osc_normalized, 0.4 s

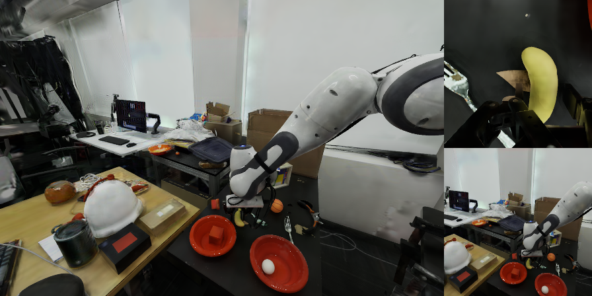R 684 114 16, 0 0 -100, 64 76 0, 49. Camera 322 527 563, 70 -61 -36, -66 -76 1

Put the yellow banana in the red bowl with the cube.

[-0.003, 0.006, 0.000, -0.005, -0.006, 0.001, 0.99]
